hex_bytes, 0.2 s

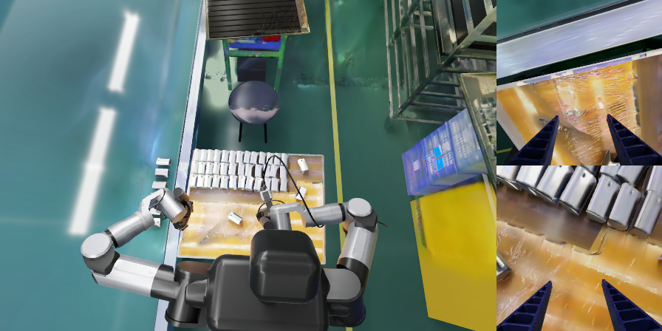R 83 1236 233, -13 91 38, 95 0 32, 63. L -274 1236 197, 0 100 0, 28 0 96, 61. Camera 1319, -1 94 34, 100 1 0

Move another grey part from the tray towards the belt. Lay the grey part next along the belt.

7FB8857FB7D27FE86662376D8347FC7F880E81E68F
